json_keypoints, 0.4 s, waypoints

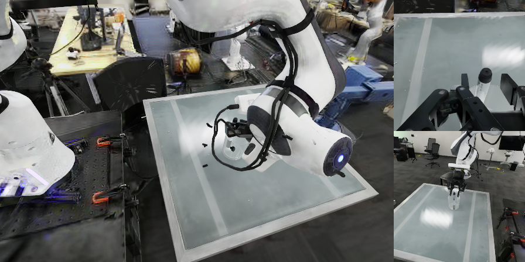R 569 -32 124, -2 84 -55, 100 1 -2, 46. Camera 290 -429 548, 25 66 -71, 96 -29 7
{"arm": {"points": [571.5, -132.9, 189.8, 536.2, -32.8, 124.8, 602.0, -32.0, 123.6]}}

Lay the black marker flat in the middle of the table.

{"arm": {"points": [571.6, -133.7, 185.1, 537.4, -35.4, 116.7, 603.8, -35.0, 116.4]}}
